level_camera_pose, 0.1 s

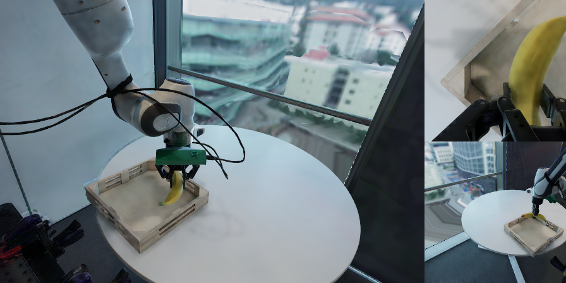R -69 501 616, 1 100 2, -99 1 -11, 33. Camera 587, 4 47 88, 100 -9 0
R483625404501600502401501489033

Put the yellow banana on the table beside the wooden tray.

R499618390500600500401500489000
